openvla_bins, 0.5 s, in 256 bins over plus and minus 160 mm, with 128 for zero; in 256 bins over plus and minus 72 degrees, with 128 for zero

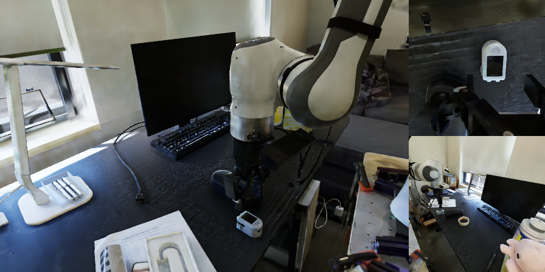R 102 146 599, 5 90 43, -73 33 -60, 62. Camera 483, -5 -90 -43

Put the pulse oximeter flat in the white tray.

128 129 128 128 128 128 181
